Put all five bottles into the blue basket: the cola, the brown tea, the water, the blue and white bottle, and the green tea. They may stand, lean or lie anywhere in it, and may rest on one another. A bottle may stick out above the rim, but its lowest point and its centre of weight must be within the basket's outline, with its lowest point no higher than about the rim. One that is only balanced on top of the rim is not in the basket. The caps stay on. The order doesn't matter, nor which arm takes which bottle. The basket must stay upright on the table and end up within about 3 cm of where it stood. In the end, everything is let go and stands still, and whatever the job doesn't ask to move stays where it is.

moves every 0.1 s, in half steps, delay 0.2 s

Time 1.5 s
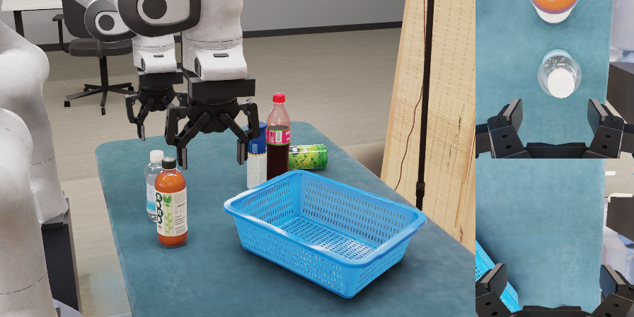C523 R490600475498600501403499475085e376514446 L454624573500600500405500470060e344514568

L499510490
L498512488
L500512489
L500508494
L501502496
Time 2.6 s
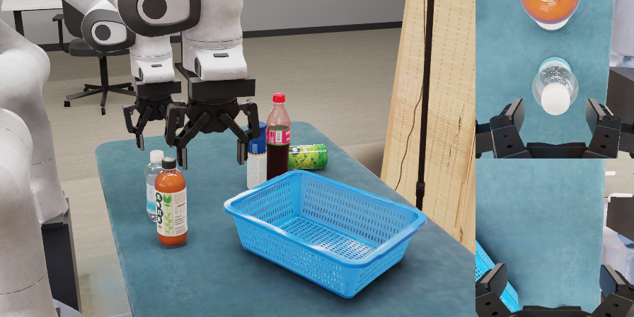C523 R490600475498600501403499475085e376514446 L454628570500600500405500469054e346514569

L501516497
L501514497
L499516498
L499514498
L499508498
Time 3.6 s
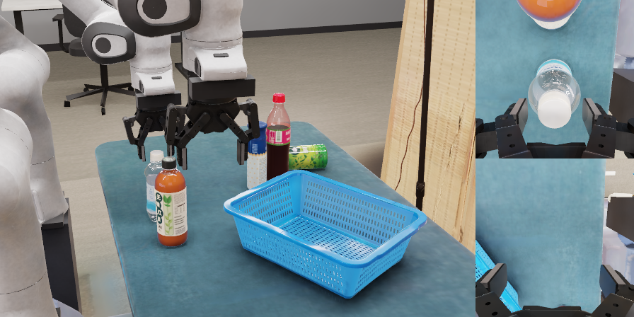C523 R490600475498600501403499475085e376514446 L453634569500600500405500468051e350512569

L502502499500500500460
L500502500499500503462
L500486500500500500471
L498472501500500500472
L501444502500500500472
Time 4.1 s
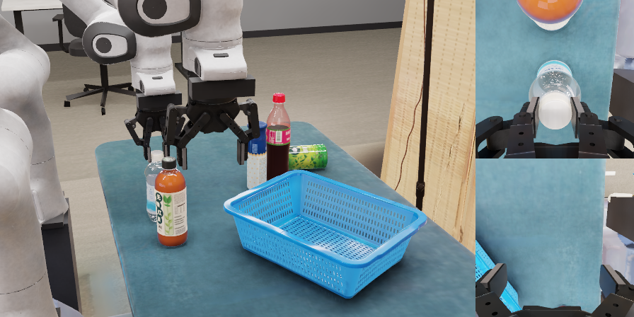C523 R490600475498600501403499475085e376514446 L454634569500600500405500468028e350512569

L503426501
L518406496500498500490
L529398492
L547412484501496502490
L559434480501494502490
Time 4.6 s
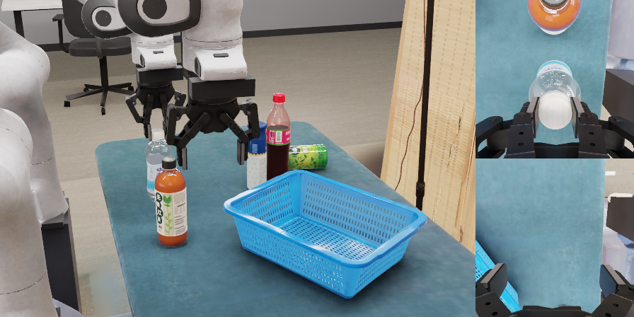C523 R490600475498600501403499475085e376514446 L456618568501600499405500467028e344515568

L566466477
L564478478503496501490
L561484481
L563488480502496499490
L564490478
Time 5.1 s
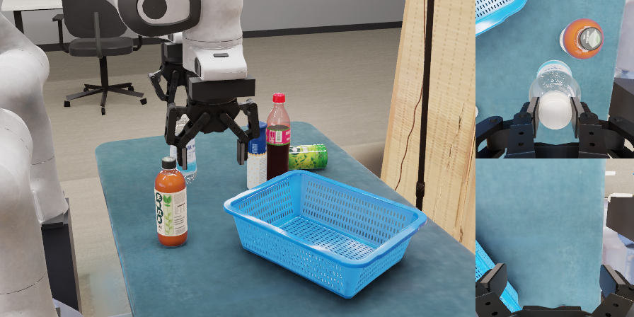C523 R490600475498600501403499475085e376514446 L471606562500600499407499464028e355510568

L564488478502498499490
L565484475502496499490
L566484477
L564486478500496500490
L562484476
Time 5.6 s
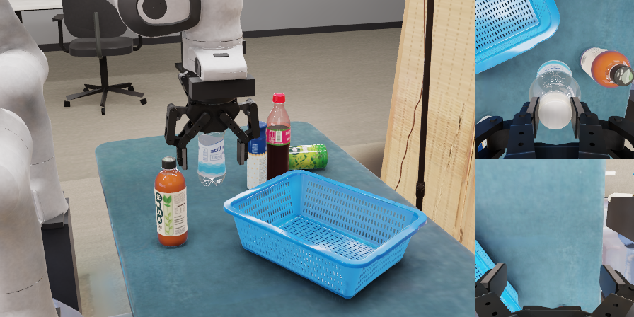C523 R490600475498600501403499475085e376514446 L487604555500600499408500461028e373507569

L562482476503496501490
L561480475
L563482474502496499490
L562482476
L560492477502496499490
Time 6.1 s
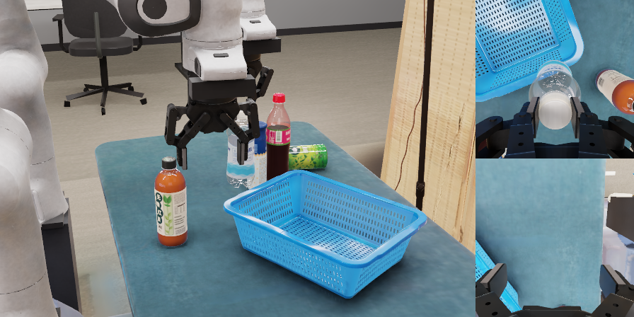C523 R490600475498600501403499475085e376514446 L503601547500600499409499458028e389507570

L559502475
L553524477501496502490
L546536480
L536548488502498499490
L530552490501496497490
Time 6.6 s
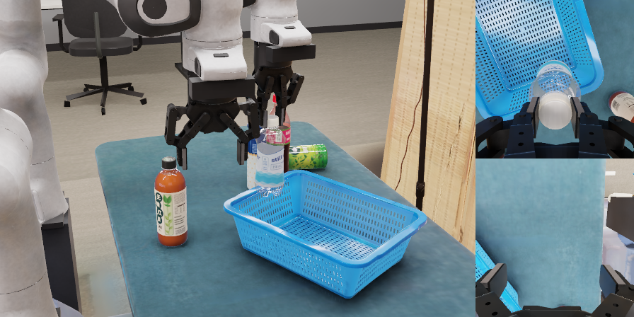C523 R490600475498600501403499475085e376514446 L517605541499600499411498455028e405510572

L519556493
L515556499
L507532502
L505526502
L505522502
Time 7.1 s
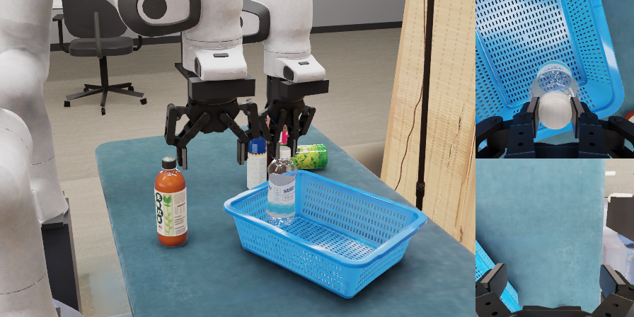C523 R490600475498600501403499475085e376514446 L522620538499600498412498453028e416515573

L505532502
L505526502
L503514503
L501508504
L501510504
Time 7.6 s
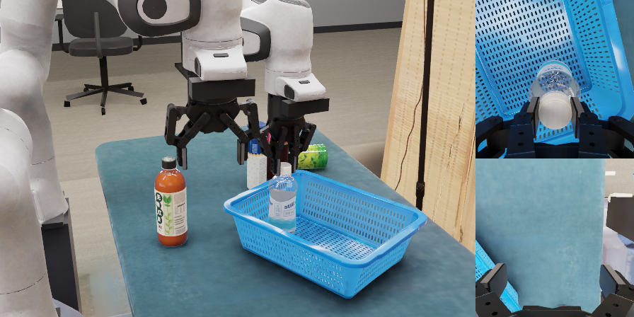C523 R490600475498600501403499475085e376514446 L523628538499600498412498453028e420517573

L503512503
L506508504
L503508503
L503508503
L503502503
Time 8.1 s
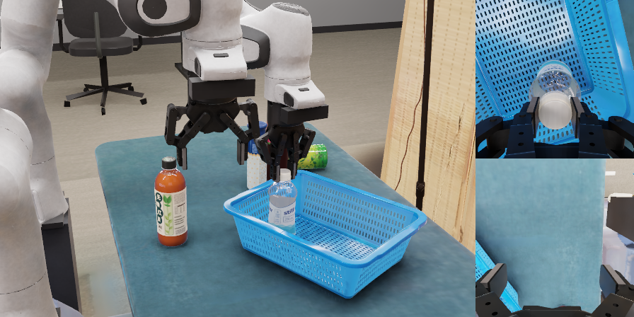C523 R490600475498600501403499475085e376514446 L523632538499600498412498453028e421517573

L501500504
L501500504
L501500504
L501500504
L501500504
L501500504
hold
L501500502502498499540
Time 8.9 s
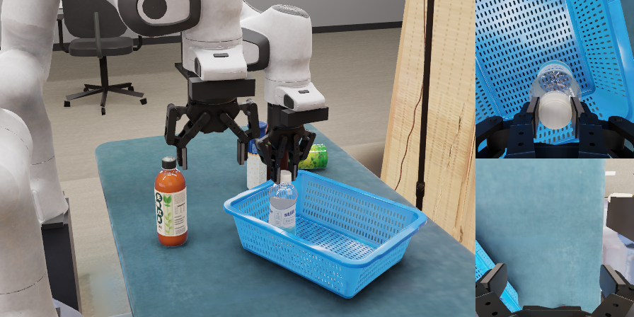C523 R490600475498600501403499475085e376514446 L523632538500600499412499453028e422518573

L501498502502498499540
L501476504500500500540
L501452502498500501540
L509442520499494503539
L519450538499488504530
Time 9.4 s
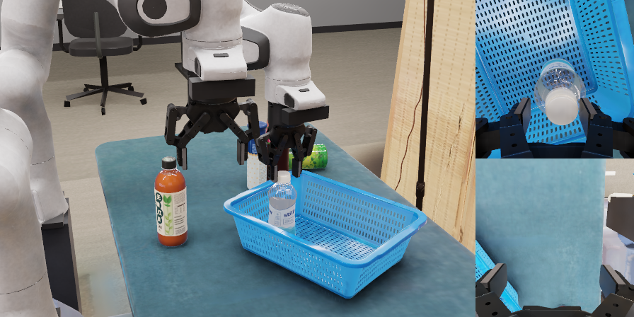C523 R490600475498600501403499475085e376514446 L524630539500600500412500453050e421517574

L532480555498482505522
L534498556496480506513
L530510551496480506500
L532510548496482506500
L532510550497482503500
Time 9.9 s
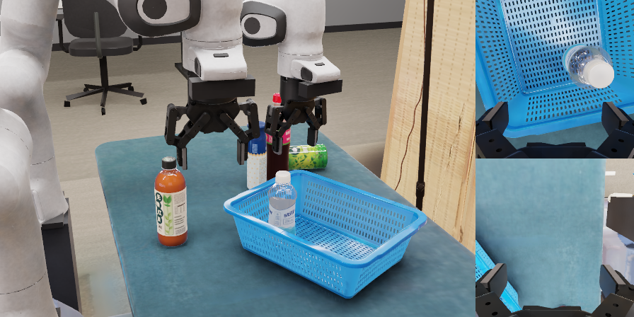C523 R490600475498600501403499475085e376514446 L530623551498600498419497441085e422518576

L532514550497480503500
L530518549496480506500
L532518548496480506500
L532516550495480504500
L530518551495480504500
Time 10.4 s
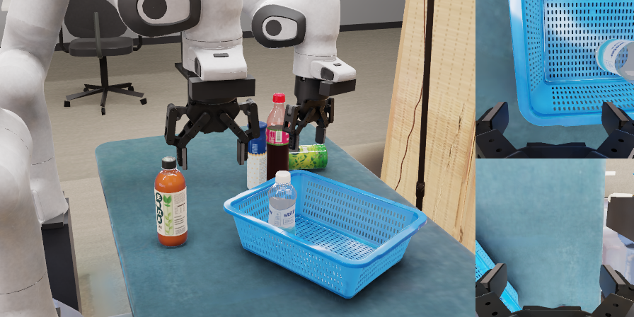C523 R490600475498600501403499475085e376514446 L538627566495600495432493427085e429523581

L526518550495482504500
L527518552497482503500
L522518552495480504500
L520518552495480504500
L520518557494480502500
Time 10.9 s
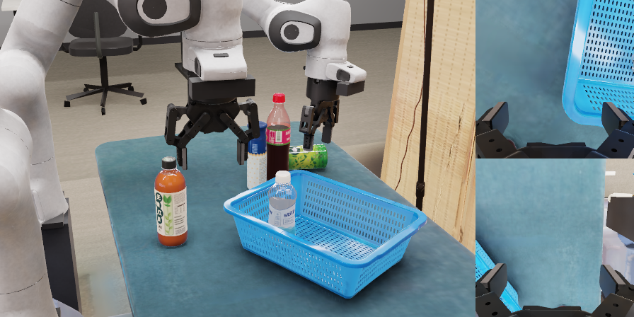C523 R490600475498600501403499475085e376514446 L545633581494599491446489417085e436529586

L517518555494480502500
L511516556494480502500
L509516556494482502500
L505516557494482502500
L503516558494480502500
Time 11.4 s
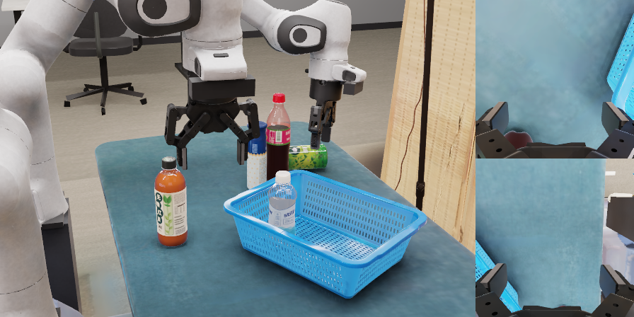C523 R490600475498600501403499475085e376514446 L549638596494599487461486409085e440535591

L499516558494480502500
L496516556494480502500
L492514556494480502500
L488514557494482500500
L486512556494482500500
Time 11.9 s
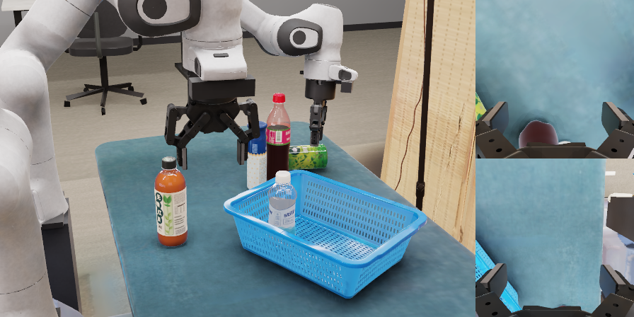C523 R490600475498600501403499475085e376514446 L548643614495598482480481404085e442539598

L483514555494480500500
L482514553494480500500
L483514555494480500500
L490508531496488499500
L494506525496490499500
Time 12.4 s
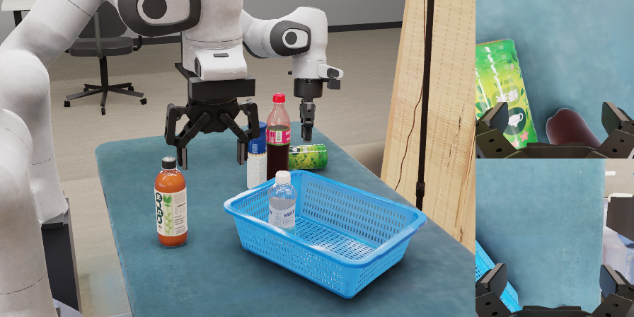C523 R490600475498600501403499475085e376514446 L543647630498597477498477403085e441541604

L495506521496490499500
L490510533496488499500
L495506523497494499500
L500502511497496499500
L500502506497494499500
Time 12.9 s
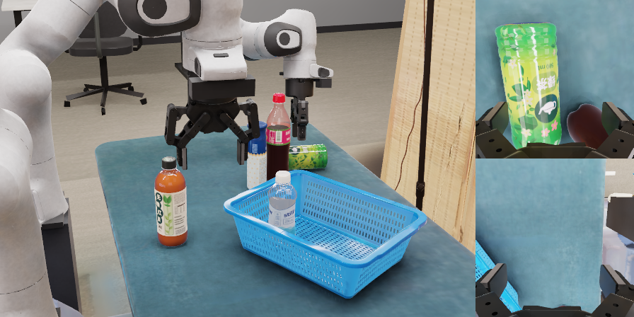C523 R490600475498600501403499475085e376514446 L540650639501597475508475404085e440542608

L497504516497492499500
L496506514497494499500
L500504506
L500502506498496501500
L500502511
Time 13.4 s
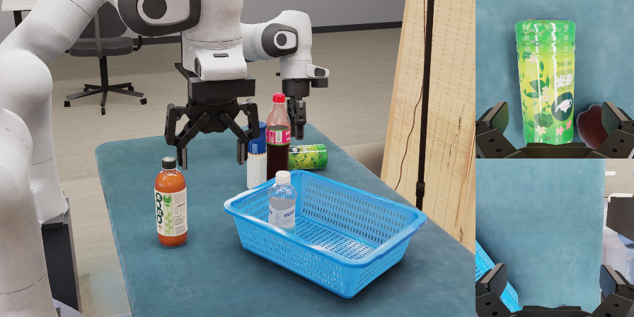C523 R490600475498600501403499475085e376514446 L539651643502597474512474404085e439543610

L500502511497496499500
hold
hold
L502498495
L502498495
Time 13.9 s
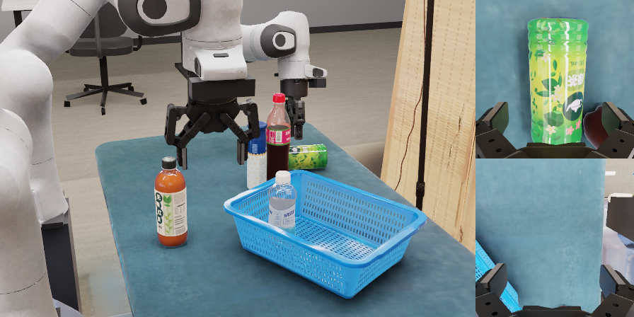C523 R490600475498600501403499475085e376514446 L538652646503596474514474405085e439543611

hold
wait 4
L495524491
L491542486
L491548486497502499500
L499536490
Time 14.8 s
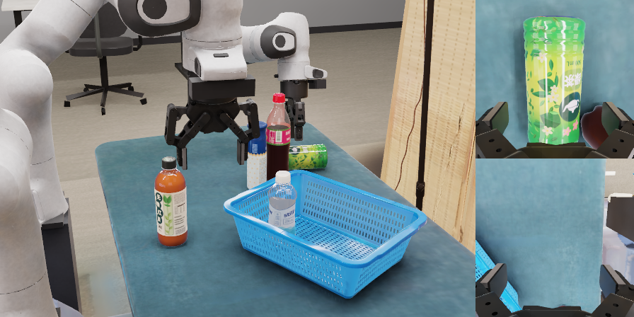C523 R490600475498600501403499475085e376514446 L538654644503596473514473405085e439544611

L502524495
L504522494
L502524495
L503518497
L501514497
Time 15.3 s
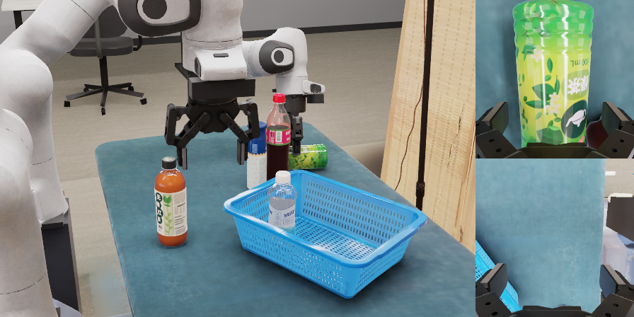C523 R490600475498600501403499475085e376514446 L537663642503596472513471405085e441546611

L502514495
L502516495
L503516497
L502508499
hold
